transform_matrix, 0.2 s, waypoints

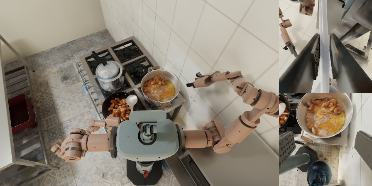R 417 -356 466, 42 38 -83, 55 -83 -10, 82. L 159 96 287, -20 -97 15, -46 -4 -89, 11. Camera -199 32 1391, 51 0 -86, -3 -100 -2
right matrix: 0.721 0.552 0.420 0.417 0.414 -0.828 0.378 -0.356 0.556 -0.099 -0.825 0.466; gripper: 0.082
left matrix: -0.863 -0.461 -0.205 0.159 0.252 -0.043 -0.967 0.096 0.437 -0.886 0.154 0.287; gripper: 0.011

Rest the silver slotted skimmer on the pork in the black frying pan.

right matrix: 0.721 0.552 0.419 0.417 0.414 -0.828 0.378 -0.356 0.556 -0.099 -0.826 0.466
left matrix: -0.864 -0.447 -0.231 0.120 0.278 -0.041 -0.960 0.134 0.419 -0.894 0.160 0.265; gripper: 0.000
